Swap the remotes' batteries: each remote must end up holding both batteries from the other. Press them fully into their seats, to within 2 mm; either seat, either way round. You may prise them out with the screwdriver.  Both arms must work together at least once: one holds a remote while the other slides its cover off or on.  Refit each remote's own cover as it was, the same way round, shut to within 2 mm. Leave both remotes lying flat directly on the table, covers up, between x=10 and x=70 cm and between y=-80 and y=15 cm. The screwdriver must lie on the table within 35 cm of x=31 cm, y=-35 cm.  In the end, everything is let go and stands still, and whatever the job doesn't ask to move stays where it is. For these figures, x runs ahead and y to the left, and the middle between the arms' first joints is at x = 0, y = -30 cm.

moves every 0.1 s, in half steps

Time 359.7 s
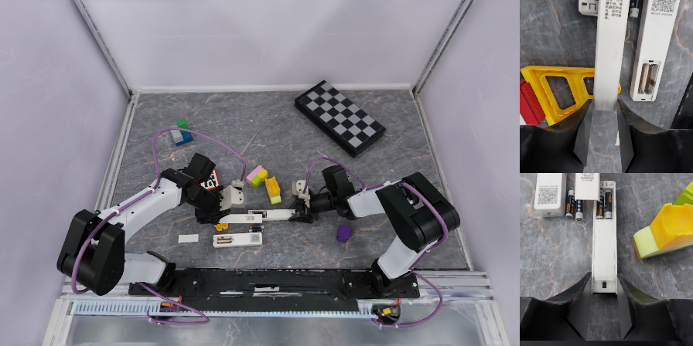C560 R514734346410543500500501600029 L463724341546589501509497401029

L607464536511494490490
L602464534511496490490
L582466531510494488490
L570474528508494489490
L560478526508494489490
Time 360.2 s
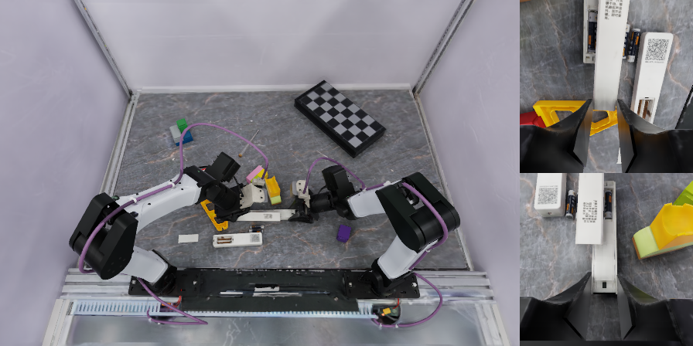C560 R514734346410543500500501600029 L475724343546589501508497400029

L559482524508496489490
L555480524508496489490
L547480523510496488490
L544478525510496488490
L540480522510496488490
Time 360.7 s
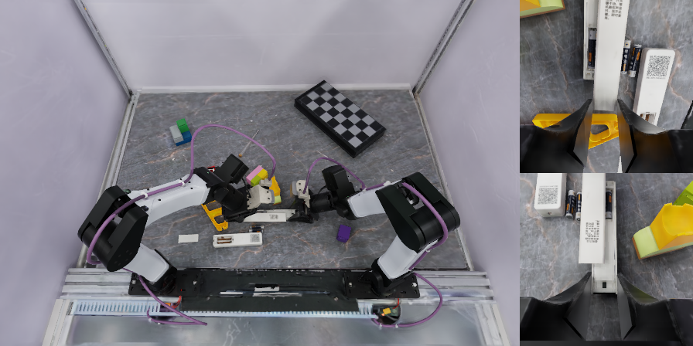C560 R514734346410543500500501600029 L480727344545589502508498400029

L538484522508496489490
L537488520508496489490
L533486517508496489490
L529484514506496490490
L526482512506498490490
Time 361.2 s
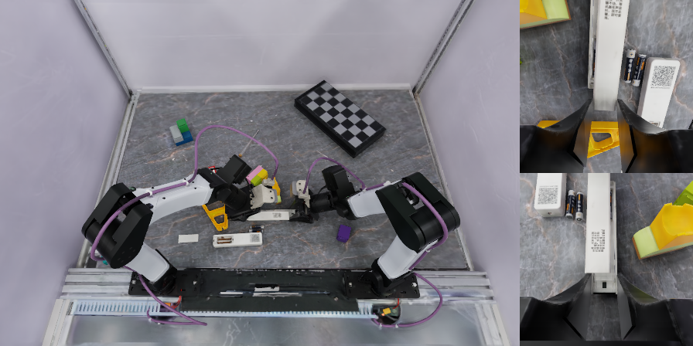C560 R514734346410543500500501600029 L482728345547588503509499400029

L522482509504498491490
L521482510504498491490
L522480509504498491490
L521482510505498493490
L521482510505498493490
L519482511505498493490
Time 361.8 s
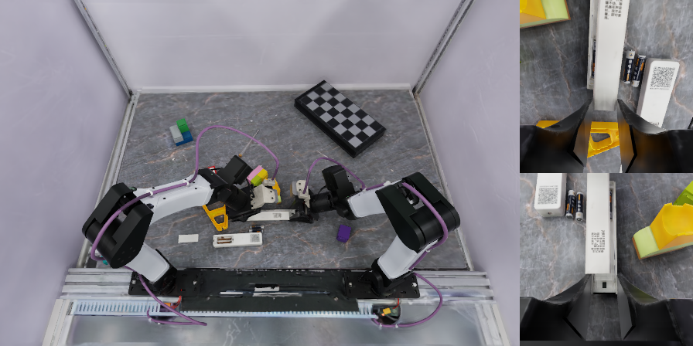C560 R514734346410543500500501600029 L482728345546589504510499400029

L519482511504500491490
L519482511504500491490
L517482512504500491490
L517482512504500491490
L517482512504502491490
L517482512504502491490
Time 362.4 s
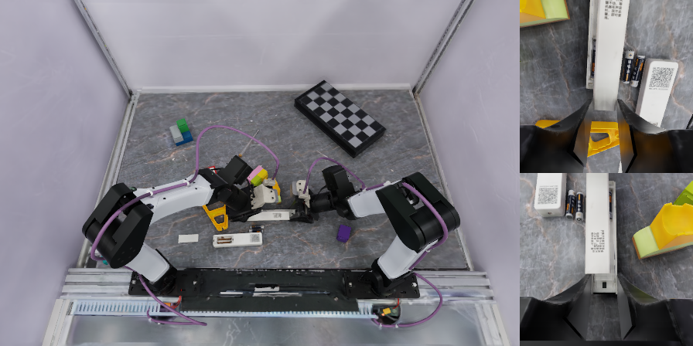C560 R514734346410543500500501600029 L482728344546589503510499401029

L517484512504502491490
L517486512505502493490
L514488511505502493490
L514488511505500493490
L513490509505500493490
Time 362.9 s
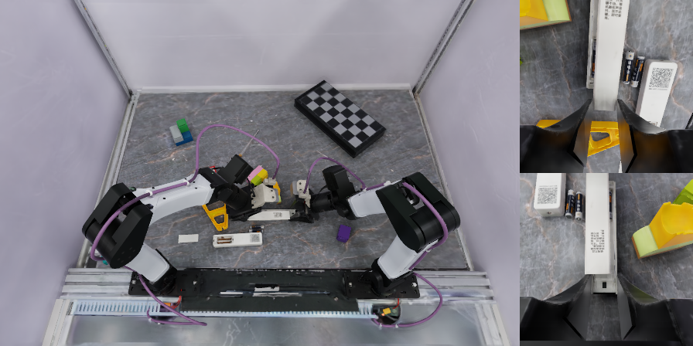C560 R514734346410543500500501600029 L482727345546589504510499401029

L513490509505500493490
L513492509504500494490
L511494508504500494490
L511496508504500494490
L511496508504500494490
L510496506504500494490
L510496506
R498502496 L510496506
R498502496 L510498506
R498502496 L510498506
R498502496 L510498506
R498502496 L509498504
R498502496 L509498504
R497502495 L509498504
R497502495 L509498504
R497502495 L507500505
R497502495 L507500505
R497502495 L507500505
R497502495 L509500504
R497502495 L511502508502502495490
R496502496 L515504513501504493490
R496502496 L517506516502504490490
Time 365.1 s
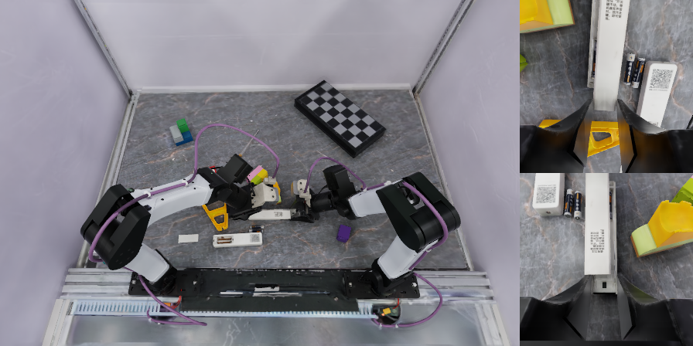C560 R515734347410543500501501600029 L483726345547588505510500400029

R497502495 L519506515502504490490
R497502495 L518506513500502491490
R497502495 L517506512500502491490
R496502496 L517506512500502491490
R496502496 L517508512501502493490
R496502496 L517508512501502493490
R496502496 L517508512499502494490
R496500496 L517508512499502494490
R496502496 L517508512501502493490
R496502496 L517508512499500494490
R496502496 L517508512499500494490
R496502496 L516508510499500494490
R496502496 L517508512499500494490
R496502496 L516508510499500494490
R496502496 L517508512499500494490
